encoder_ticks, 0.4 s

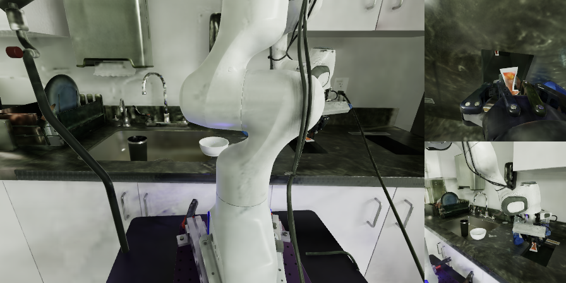R joints -20 12 -19 -136 18 159 -55, 429 -363 56, 19 -10 -98, 3 99 -10, 33. Camera -390 86 359, 93 -6 -36, -6 -100 0
1815,2190,1833,504,2256,3855,1427,33

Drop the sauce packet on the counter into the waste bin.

1809,2222,1837,550,2260,3832,1424,0
